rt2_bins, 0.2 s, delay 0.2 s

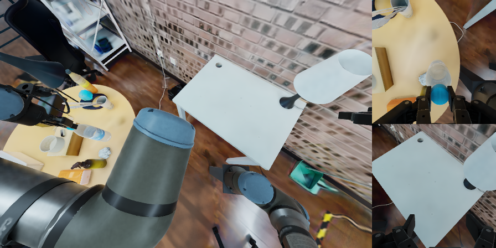R 260 -480 431, 48 11 -87, 22 -98 0, 87. L 187 550 320, 0 0 -100, -1 -100 0, 30. Camera 81 4 761, 32 7 -95, 8 -100 -5

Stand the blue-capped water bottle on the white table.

0 128 127 128 128 128 128 2 143 84 128 128 128 128 203
